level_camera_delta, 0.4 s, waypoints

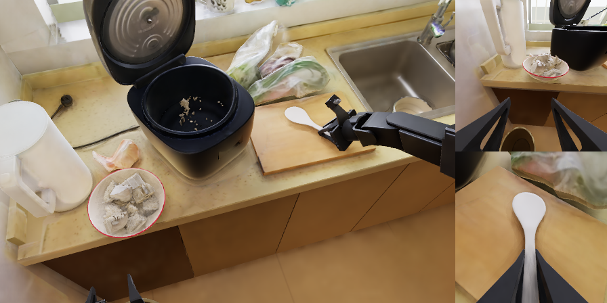R 273 740 569, -49 71 50, 67 -6 74, 16. L -227 682 139, -33 23 91, 94 1 34, 68. Camera 773, 0 83 56, 100 0 0

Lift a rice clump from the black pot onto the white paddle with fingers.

R500504500501500501484 L500500500500500500501
